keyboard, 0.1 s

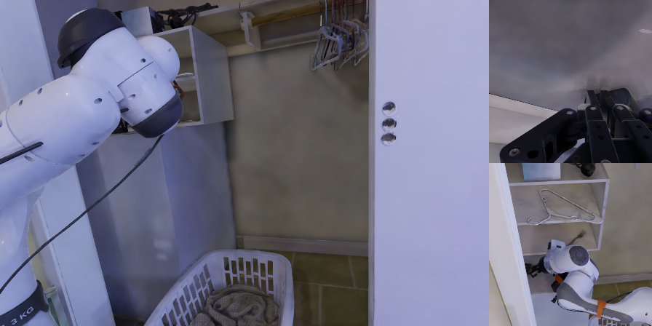R -502 8 1001, -33 71 61, -88 0 -47, 9. Camera 835, -2 20 98, 99 10 0

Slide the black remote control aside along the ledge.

> x1
